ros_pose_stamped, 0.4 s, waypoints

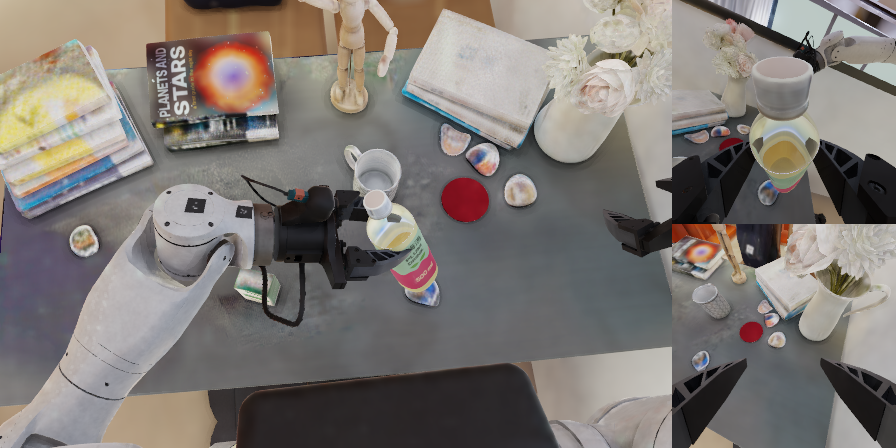R 265 -411 223, 55 23 -81, 38 -92 0, 89. L 250 -75 241, -3 -97 -26, -93 -6 36, 62. Camera 100 19 877, 26 -3 -96, -10 -100 0
right_pose: {position: {x: 0.2649, y: -0.4106, z: 0.2226}, orientation: {x: -0.932, y: -0.187, z: -0.305, w: 0.060}}
right_gripper: {position: 0.0894}
left_pose: {position: {x: 0.2495, y: -0.0746, z: 0.2413}, orientation: {x: 0.648, y: -0.455, z: 0.333, w: 0.512}}
left_gripper: {position: 0.0622}

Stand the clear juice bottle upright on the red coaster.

right_gripper: {position: 0.0893}
left_pose: {position: {x: 0.2983, y: -0.0895, z: 0.2513}, orientation: {x: 0.694, y: -0.266, z: 0.296, w: 0.600}}
left_gripper: {position: 0.0213}
